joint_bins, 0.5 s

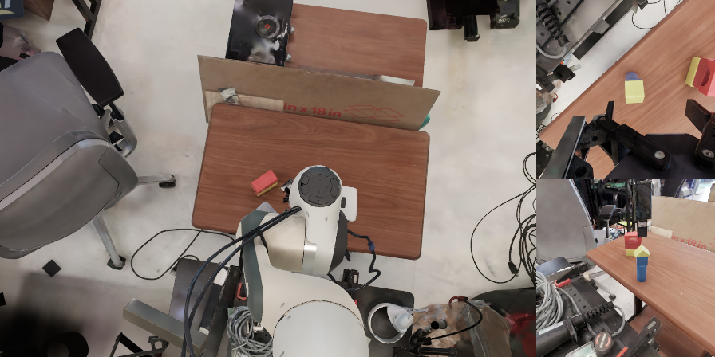R joints 10 7 -6 -143 -1 150 44, 474 36 153, 0 0 -100, 62 78 0, 88. Camera 314 94 1239, 20 4 -98, 18 -98 0

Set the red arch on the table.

142 160 135 161 130 127 159 254
